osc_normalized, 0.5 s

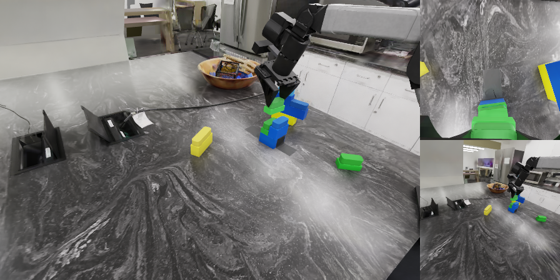R 457 -91 152, 35 -17 -92, -43 -91 1, 55. Camera 288 568 460, 43 -69 -58, -84 -54 2

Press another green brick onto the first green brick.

[-0.015, -0.008, -0.153, -0.021, -0.020, 0.105, -0.21]
